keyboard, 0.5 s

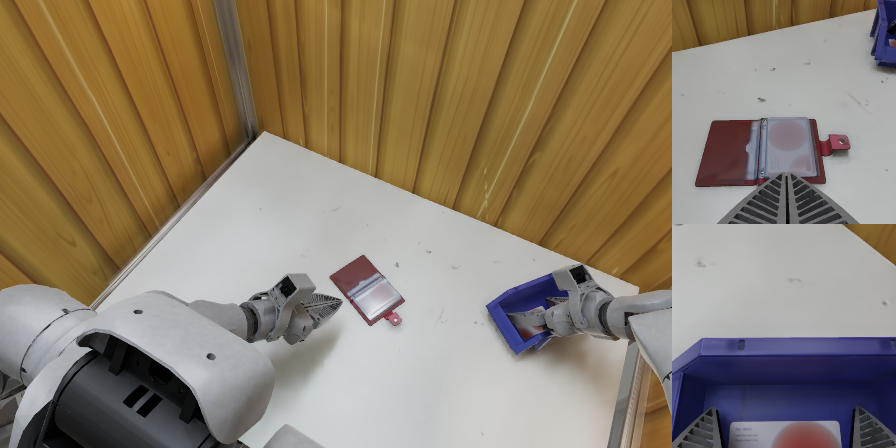R 439 948 438, -17 88 45, 93 0 37, 95. L 0 869 414, 62 65 44, 58 0 -82, 0. Camera 974, 0 81 58, 100 0 0

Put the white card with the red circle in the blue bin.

R> d1 r75 s4
